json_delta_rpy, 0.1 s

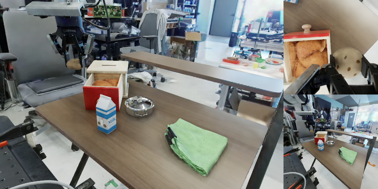R 526 228 155, 3 -1 -100, -64 77 -3, 44. Camera 251 -339 321, 66 63 -41, 71 -71 4

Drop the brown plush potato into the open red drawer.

{"arm": {"position": {"x": 7.0, "y": -4.7, "z": -0.7}, "rotation": {"roll": -0.1, "pitch": -0.2, "yaw": 0.3}, "grip": 0.05}}
